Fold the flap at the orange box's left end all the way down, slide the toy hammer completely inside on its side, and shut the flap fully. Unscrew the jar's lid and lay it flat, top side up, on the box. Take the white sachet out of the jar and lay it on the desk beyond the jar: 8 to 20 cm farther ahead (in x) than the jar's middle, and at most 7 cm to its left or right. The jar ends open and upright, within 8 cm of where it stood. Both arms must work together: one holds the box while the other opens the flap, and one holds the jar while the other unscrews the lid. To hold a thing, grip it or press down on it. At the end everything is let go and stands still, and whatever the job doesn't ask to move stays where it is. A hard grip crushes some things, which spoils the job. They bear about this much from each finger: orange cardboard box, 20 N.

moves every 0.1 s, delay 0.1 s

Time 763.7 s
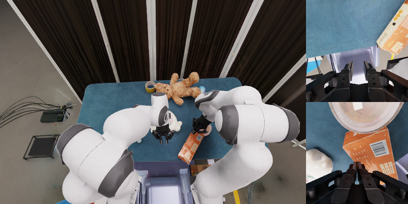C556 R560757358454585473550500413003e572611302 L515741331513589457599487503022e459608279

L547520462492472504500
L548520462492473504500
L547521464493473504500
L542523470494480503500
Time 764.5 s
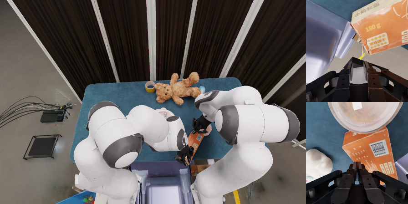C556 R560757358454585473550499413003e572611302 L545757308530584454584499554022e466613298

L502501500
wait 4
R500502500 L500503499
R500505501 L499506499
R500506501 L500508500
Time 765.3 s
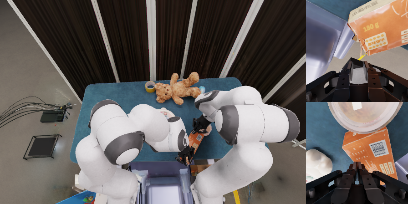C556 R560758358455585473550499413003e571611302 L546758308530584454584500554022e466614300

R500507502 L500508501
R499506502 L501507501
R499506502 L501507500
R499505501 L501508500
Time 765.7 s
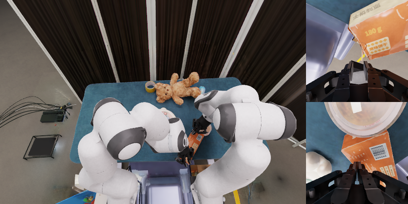C556 R560760358455585473550499413003e571612305 L546761308529584454584500554022e467615304

R499504501 L501508500
R499503501 L501507501
R499503501 L501504501
R499503501
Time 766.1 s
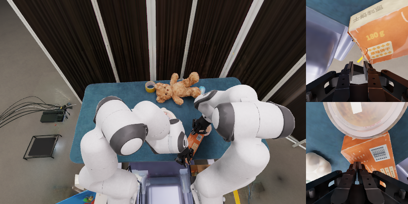C556 R560760358455585473550499413003e570612305 L546763307529584454584500554022e468617307

R499503501
R499503501
R499503501
R500503501
R500503501
R499503501
R499503501 L498502500500499500500
R500503501 L496502498499498500500
R500503501 L495503498
R500503501 L495502497499497499500
R500503501 L496502497499496498500
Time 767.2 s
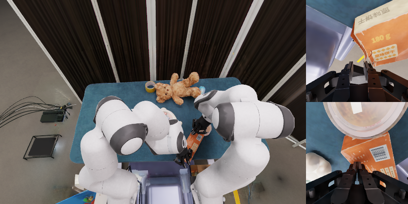C556 R560760358454585473550499413003e570612305 L544764307530583454583501555022e468617307

R500503501 L495502496499497498500
R500503501 L494502497498496498500
R500503501 L496502498497495498500
R500503501 L495503497497496498500
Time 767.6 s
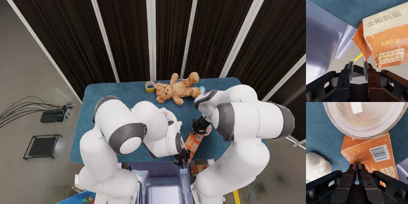C556 R560760358454585473550499413003e570612305 L542765306534582454580500560022e467617308

R500503501 L496504497497495497500
R500503501 L497503498497493497500
R500503501 L495504498498493497500
R500503501 L495504498499494498500
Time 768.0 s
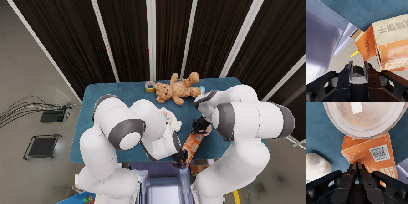C556 R560760358454585473550499413003e570612305 L539767305542578454574501567022e466618311

R500503501 L497504498500494499500
R500503501 L497505498500494499500
R500503501 L497505498500494499500
R500503501 L497506498500494499500
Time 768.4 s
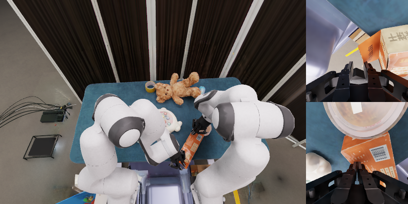C556 R560760358454585473550499413003e570612305 L538769305546578457568500573022e466619312

R500503501 L497505498500496500500
R500503501 L499505498500496500500
R500503501 L500505498500496500500
R500503501 L501505498500497499500
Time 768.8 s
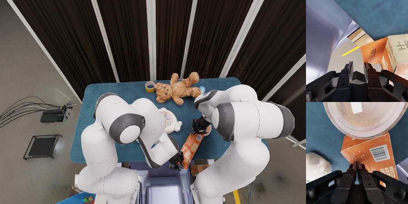C556 R560760358454585473550499413003e570612305 L537771304548578460564501577022e465620315

R500503501 L501504499
R499503501 L501503500
R499503500 L501503500
R499503500 L501503500
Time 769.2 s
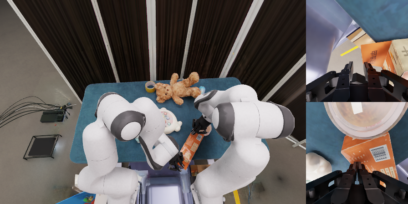C556 R560760358454585473550500413003e570612305 L537773304549578460562500578022e466622318

R499503500 L500503500
R499503500 L500502499
R500500500 L500500500
hold
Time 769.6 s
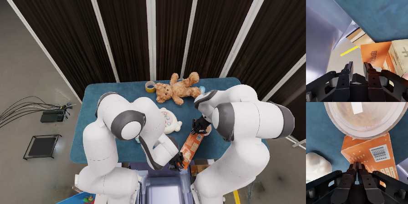C556 R560760358454585473550499413003e570612305 L537773304550577461562500578022e465621316

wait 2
L497492502500501500500
R500501500 L495484504501502500500
L484477511504509499500
R500502500 L474476515506516499500
L466477522508523499500
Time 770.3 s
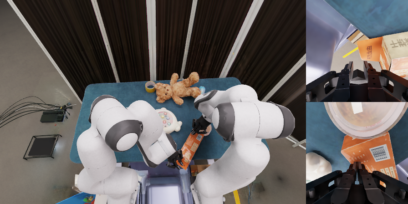C556 R560760358454585473550499413003e570612305 L533767307546579460570495572022e464616306

L465477525509527497500
L472482522508525496500
L477488518506522495500
L481492517506523493500
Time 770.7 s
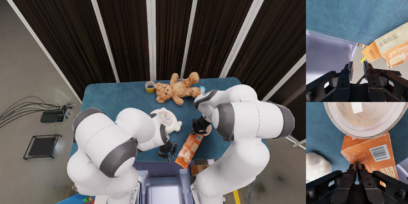C556 R560760358454585473550499413003e570612306 L520758316534583456590484540022e460610290

L481492519506525492500
L481492520506526491500
L482493519506527491500
L482493520506526490500
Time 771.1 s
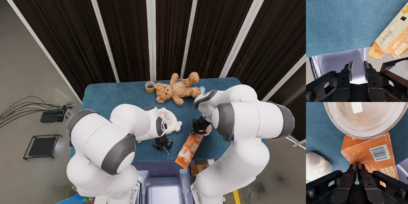C556 R560760358454585473550499413003e570612306 L511755325526584453595468496022e458609291

L481493520506526490500
L481494520504526490500
L482495519503526490500
L482496521502526490500
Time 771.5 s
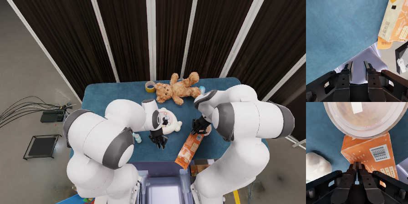C556 R560760358454585473550499413003e570612306 L504752334519585451580457457022e456610294

L481496520501526490500
L481496520499527489512
L481496521498528489512
L480498523497527489509
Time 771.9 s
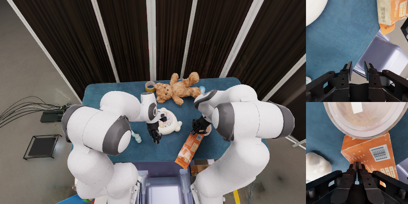C556 R560760358454585473550499413003e570612306 L496751341513583446553448433029e453612301

L480498522496527489500
L481498522494527490500
L480498522494527490500
L481500522493526491500
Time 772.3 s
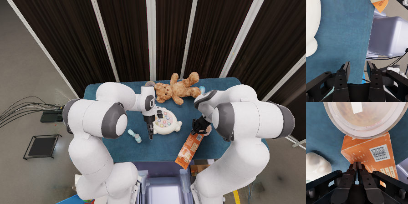C556 R560760358454585473550499413003e570612306 L488751350502579438513438422034e448616313

L480501520493526491500
L480504520492526492500
L480505520492525493500
L478509520490527494500
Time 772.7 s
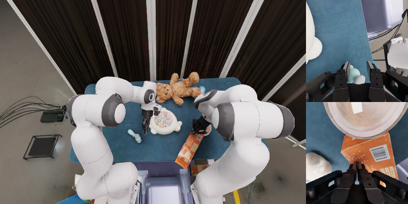C556 R560760358454585473550499413003e570612306 L478752359484572432471431434034e445625326

L476513520490529494500
L478515517490525496500
L480514514491521498500
L486508510494514499500
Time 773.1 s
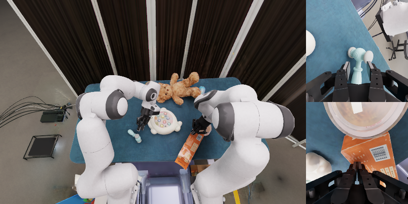C556 R560760358454585473550499413003e570612306 L469758365465565433447427457034e445633335

L493505507497508499500
L498500502499503499500
hold
hold
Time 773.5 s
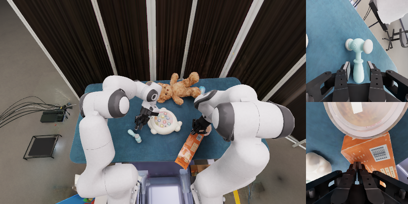C556 R560760358454585473550499413003e570612306 L466760368458563434443426466034e445636338

hold
L495506491499501499500
L490514482499503499500
L487518479
L489515483
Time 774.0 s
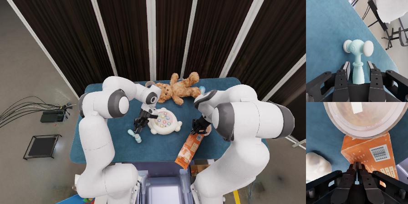C556 R560760358454585473550499413003e570612306 L463764363457562434441425468034e445636338

L491510490
L492509490
L496506494501500500466
L499501498501500500466
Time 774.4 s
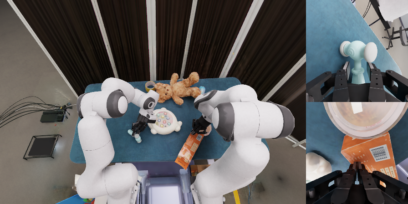C556 R560760358454585473550499413003e570612306 L460769358457562435441426468030e443636338

L500498501500500500470
L500499500500500500475
L501500499500500500475
L501500500500500499475
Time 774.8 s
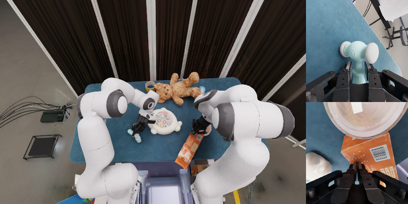C556 R560760358454585473550499413003e570612306 L460768358457563435441426468025e443635337

hold
hold
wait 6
L500494504504492497490
L500489509508484493490
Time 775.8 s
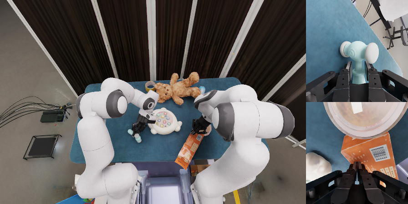C556 R560760358454585473550499413003e570612306 L460768358459564435441427466025e442634336

L495489515513477489490
L495495515514475489490
L499502514515474490490
L501501514516474491490
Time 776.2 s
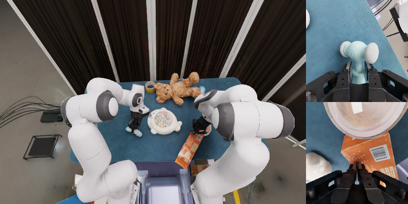C556 R560760358454585473550499413003e570612306 L459765365491579440449444434025e436626327

L501499515518474494490
L499499513518474496490
L501501513518474498490
L501502515519474499490
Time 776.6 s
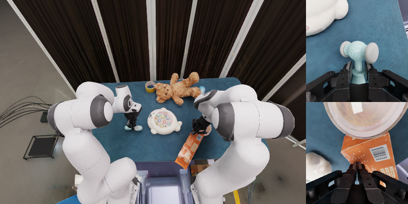C556 R560760358454585473550499413003e570612306 L458765372517592464478468408025e434619316

L500502515519475501490
L501502514518475503490
L502503513517476505490
L502503514516478506490
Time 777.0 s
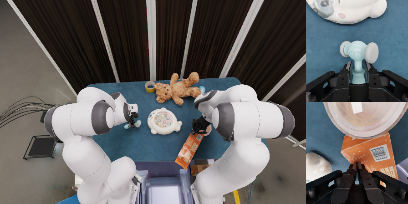C556 R560760358454585473550499413003e570612306 L457766380520598502521498402025e438615310

L503503512513482506490
L501503511510485506490
L501504509507488505490
L501504507506491504490
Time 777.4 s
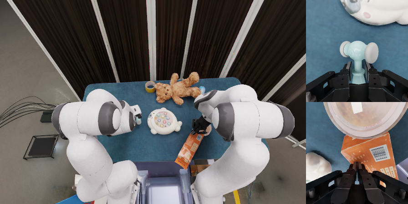C556 R560760358454585473550499413003e570612306 L457766384510597520541514410025e443615311

L500504505504492504490
L499504506504492505490
L502504507504492505490
L502505507505492505490
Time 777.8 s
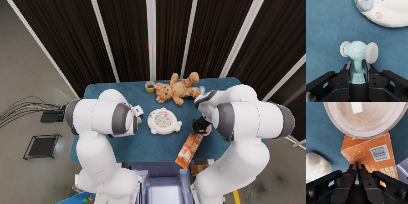C556 R560760358454585473550499413003e570612306 L457767386501596527551523417025e453617314

L498506508505491506490
L498505509506489507490
L502504509505491506490
L502504507504493505490
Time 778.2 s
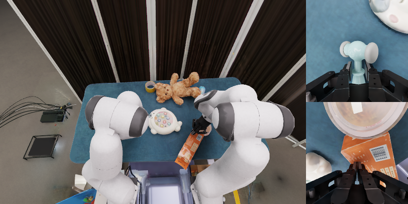C556 R560760358454585473550499413003e570612306 L457769389489594534560533427025e466621316

L498502505502496502490
L498500503
hold
hold
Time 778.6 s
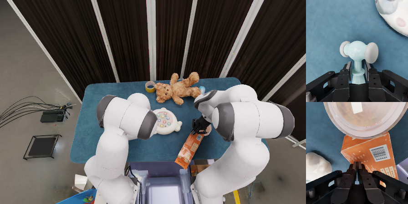C556 R560760358454585473550499413003e570612306 L457770390485592535562537431025e473623316

L502500500
hold
hold
L500499501500500500521
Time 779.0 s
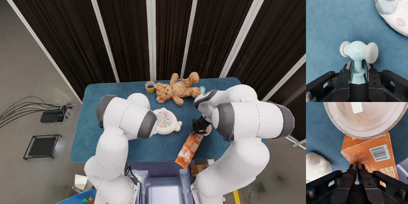C556 R560760358454585473550499413003e570612306 L457770390485592535562537431025e473623316

L500499500500500500521
L500500500500500500521
L501501500500500500514
L500500500500500500506
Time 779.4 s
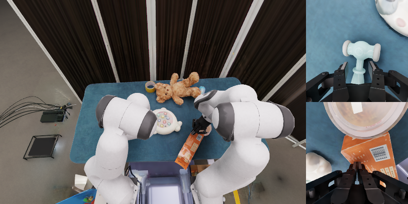C556 R560760358454585473550499413003e570612306 L457770390485592536562537431043e473623316

hold
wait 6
L499495499494501498500
L497489497488501496500
L495486497484500494500
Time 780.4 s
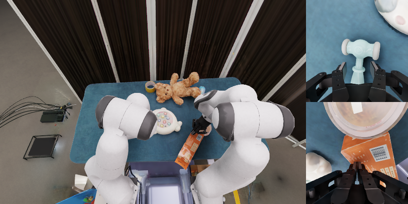C556 R560760358454585473550499413003e570612306 L456769389486594531562532428046e473622315

L494489495484500494500
L488498493482501494500
L488499493480501493500
L487499494479501492500
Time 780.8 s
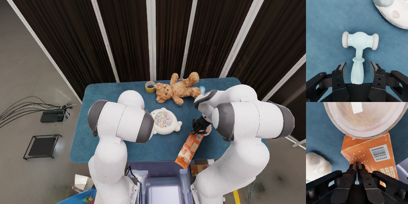C556 R560760358454585473550499413003e570612306 L452766386497600502563503423046e469619311

L487500494480501493500
L489503494481501493500
L490503494481501493500
L492502497485501494500
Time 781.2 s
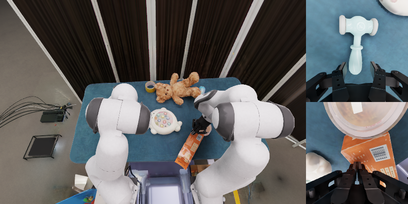C556 R560760358454585473550499413003e570612306 L447766383506597477562478424046e467621316

L494500499490501496500
L500501499495500498500
L502501499
L502501501
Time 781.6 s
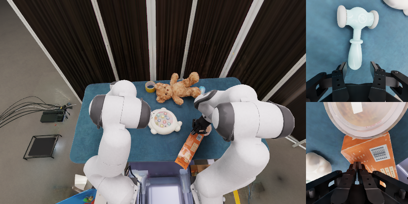C556 R560760358454585473550499413003e570612306 L445766382511593465560466428046e467625322

hold
hold
hold
hold
hold
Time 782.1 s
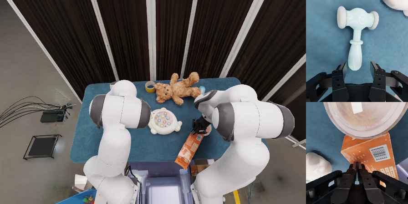C556 R560760358454585473550499413003e570612306 L446766382511593465560465428046e467626323

hold
L500504501500506500500
L499508501500512500500
L498512500500508501500
L499513499
L499507499501500500460
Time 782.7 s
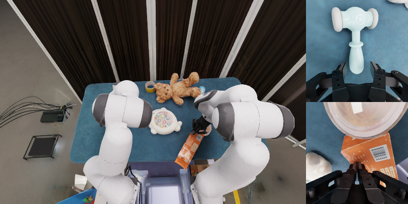C556 R560760358454585473550499413003e570612306 L446770382507593463552465422046e469627324

L500503500501500500460
L500499500501500500460
L500499499500500500466
L500499499500500500473
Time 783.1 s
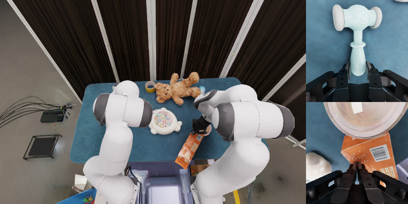C556 R560760358454585473550499413003e570612306 L445771382507593464552466422027e469628325

L500499499500500500473
L500499500500500500473
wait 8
L506484492498499502490
L512468484495498504490
L524461469494495506490
